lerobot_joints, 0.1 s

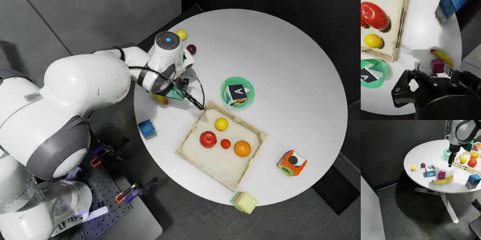R joints -4 26 14 -120 -8 145 -20, 576 111 130, 1 3 -100, -59 81 2, 78. Camera 340 -255 1063, 18 24 -95, 78 -63 -1
{"j1.pos": -3.8, "j2.pos": 25.7, "j3.pos": 14.1, "j4.pos": -120.0, "j5.pos": -7.7, "j6.pos": 145.0, "j7.pos": -20.2, "grip.pos": 88}

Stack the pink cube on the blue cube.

{"j1.pos": 0.4, "j2.pos": 28.9, "j3.pos": 13.2, "j4.pos": -116.3, "j5.pos": -10.6, "j6.pos": 144.0, "j7.pos": -15.9, "grip.pos": 87}
